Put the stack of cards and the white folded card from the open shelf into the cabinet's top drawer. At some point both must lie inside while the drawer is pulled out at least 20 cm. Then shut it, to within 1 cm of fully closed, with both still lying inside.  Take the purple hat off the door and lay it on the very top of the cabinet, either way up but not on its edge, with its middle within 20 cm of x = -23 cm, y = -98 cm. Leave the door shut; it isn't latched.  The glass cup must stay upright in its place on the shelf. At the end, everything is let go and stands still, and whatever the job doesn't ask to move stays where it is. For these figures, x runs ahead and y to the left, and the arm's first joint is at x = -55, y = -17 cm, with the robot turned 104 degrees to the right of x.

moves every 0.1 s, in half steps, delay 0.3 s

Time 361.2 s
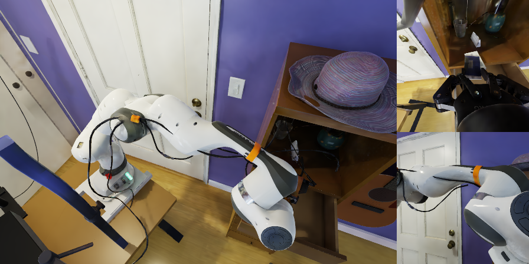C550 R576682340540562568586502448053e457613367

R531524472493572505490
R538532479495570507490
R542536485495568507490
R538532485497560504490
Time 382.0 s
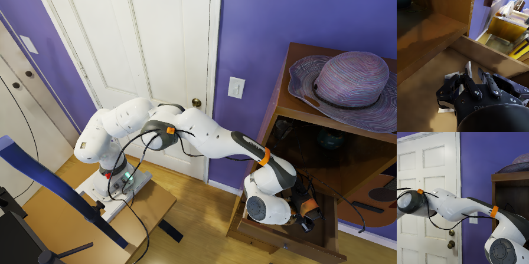C550 R613710321578561514523493403036e471632373

R376398473465480492500
R365396468460478489500
R363416465452472484500
R367436464447468482500
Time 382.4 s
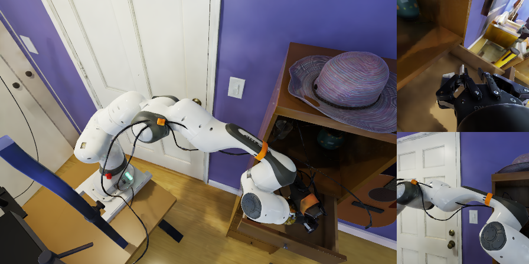C550 R606695315580558511527480406036e465621374

R374470459439460479500
R382496456433452478500
R392512455429446479500
R399518452429442477500
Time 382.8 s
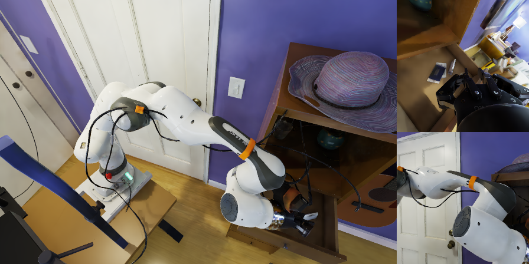C550 R591683305585552506536451421036e456609372

R410524455435444476500
R418526460439446477500
R441548479460456485500
R461570495479466493500
